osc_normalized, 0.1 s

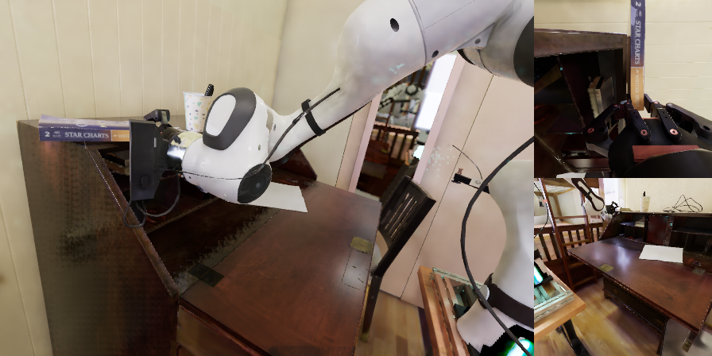R 820 164 274, 97 -25 -1, 1 -1 100, 30. Camera 347 590 417, 33 -88 -33, -91 -40 15

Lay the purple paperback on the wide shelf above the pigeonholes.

[-0.005, 0.003, 0.018, 0.000, 0.000, 0.000, 1.00]
